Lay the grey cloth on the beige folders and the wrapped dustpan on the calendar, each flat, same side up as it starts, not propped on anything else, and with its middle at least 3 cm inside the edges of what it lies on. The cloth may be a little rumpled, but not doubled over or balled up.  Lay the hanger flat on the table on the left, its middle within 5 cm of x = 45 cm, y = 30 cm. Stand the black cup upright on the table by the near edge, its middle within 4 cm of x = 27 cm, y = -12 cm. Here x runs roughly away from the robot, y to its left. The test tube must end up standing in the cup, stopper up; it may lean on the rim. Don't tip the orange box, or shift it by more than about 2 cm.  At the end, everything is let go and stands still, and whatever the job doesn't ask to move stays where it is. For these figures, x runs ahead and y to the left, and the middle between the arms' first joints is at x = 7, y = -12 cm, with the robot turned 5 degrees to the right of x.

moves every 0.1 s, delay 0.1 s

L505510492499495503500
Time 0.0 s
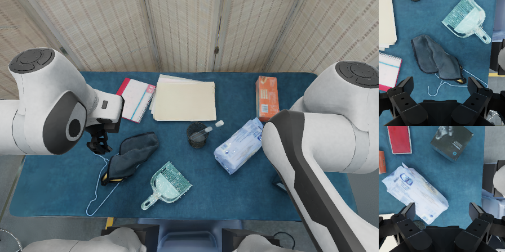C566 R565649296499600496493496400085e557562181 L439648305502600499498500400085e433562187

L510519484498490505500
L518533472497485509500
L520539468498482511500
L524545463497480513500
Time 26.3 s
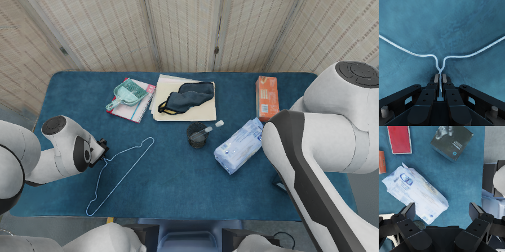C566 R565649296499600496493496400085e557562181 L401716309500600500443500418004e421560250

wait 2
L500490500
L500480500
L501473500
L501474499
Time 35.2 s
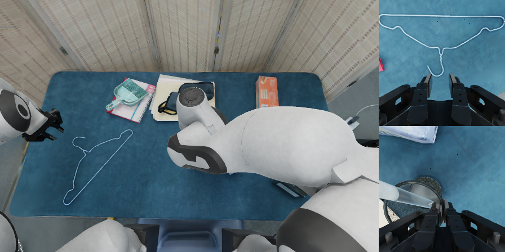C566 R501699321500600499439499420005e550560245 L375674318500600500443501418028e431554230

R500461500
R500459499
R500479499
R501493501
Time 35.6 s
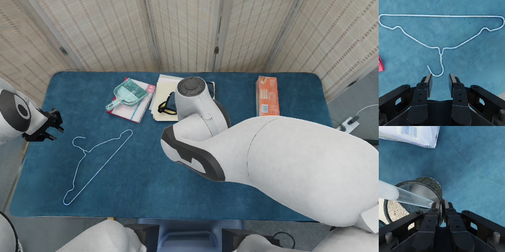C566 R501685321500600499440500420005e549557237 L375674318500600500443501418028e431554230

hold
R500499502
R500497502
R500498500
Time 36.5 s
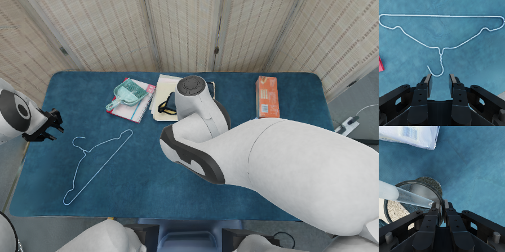C566 R500685317501600499440500420004e549556232 L375674318500600500443501418028e431554230

R487499453
R486499448
R486499448
R485500447
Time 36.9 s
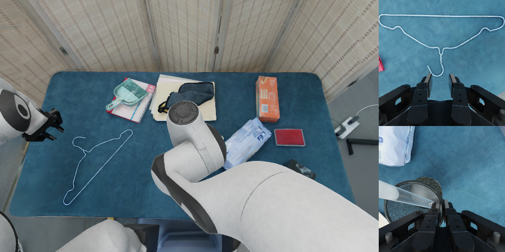C566 R496685296501600499440500420004e548555216 L375674318500600500443501418028e431554230

R485500447
R486500447
R486499447
R487508452
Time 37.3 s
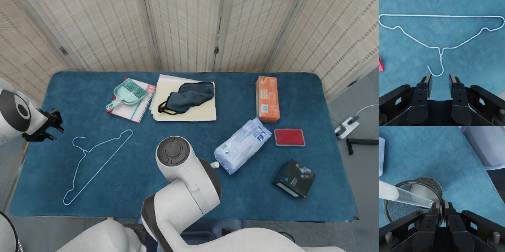C566 R491685274501600500440500420004e551556201 L375674318500600500443501418028e431554230

R488517457
R492525475
R495527489
R497521499
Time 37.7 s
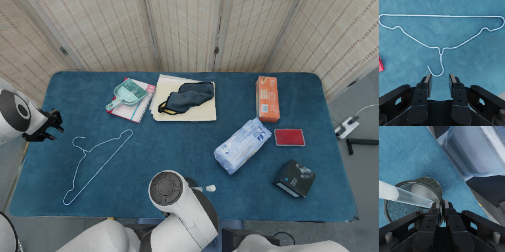C566 R489694262501600500440500420004e552556197 L375674318500600500443501418028e431554230

R498514501
R499508501
R499508500
R499507500500500501523
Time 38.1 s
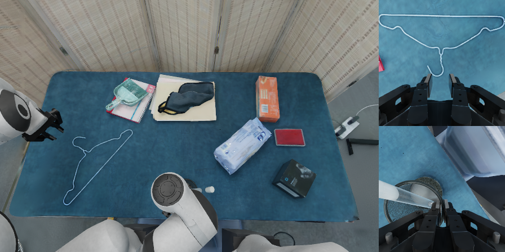C566 R489698262501600500440500420004e549555203 L375674318500600500443501418028e431554230

R499502501500500501523
R499501500500500500522
R499500500500500500513
R499500500500500500505
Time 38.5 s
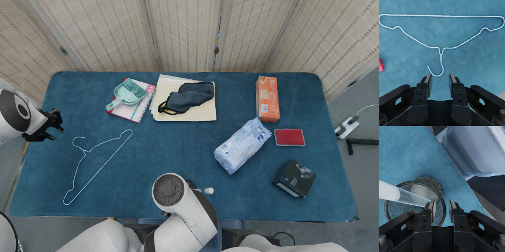C566 R488699262500600500440500420028e548555205 L375674318500600500443501418028e431554230

hold
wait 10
R500489500
R500478500
R500463499
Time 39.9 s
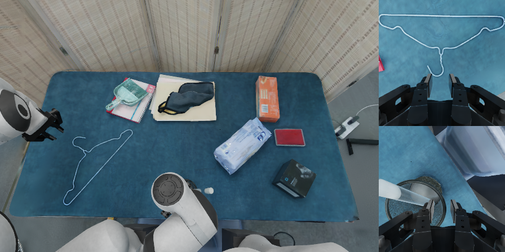C566 R488695263500600500439500420028e550556200 L375674318500600500443501418028e431554230

R501458497
R501456498
R501456498
R501457498
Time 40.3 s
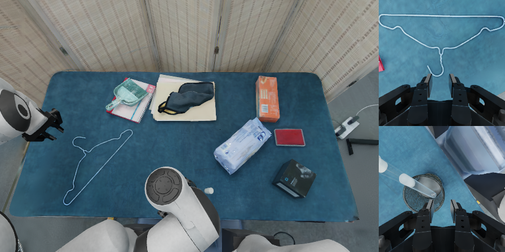C566 R488678262500600500439500421028e559560185 L375674318500600500443501418028e431554230

R502457499
R501464499
R501470499
R501486499
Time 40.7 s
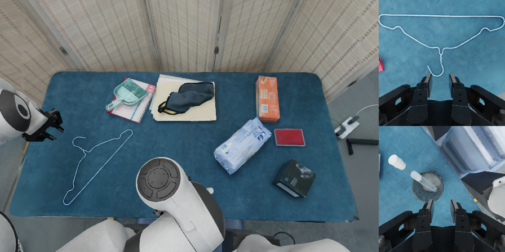C566 R488663262500600500440500420028e564564177 L375674318500600500443501418028e431554230

R502495499
R501502499
hold
hold
